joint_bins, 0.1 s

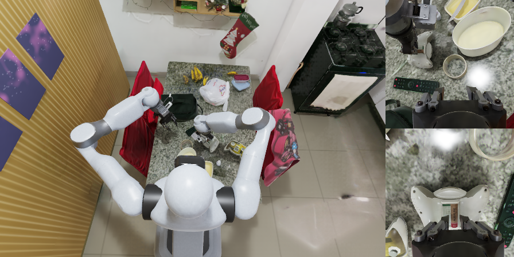R joints 48 75 -107 94 20 -25 -55, 500 -126 51, 20 -20 -96, 72 69 0, 22. L joints -39 -43 71 -90 -23 -8 74, 483 106 210, -8 -36 -93, -68 70 -21, 44. Camera -154 -4 1306, 50 -1 -86, 2 -100 2

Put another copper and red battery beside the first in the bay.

128 128 128 128 128 128 128 82 128 128 128 128 128 128 128 128
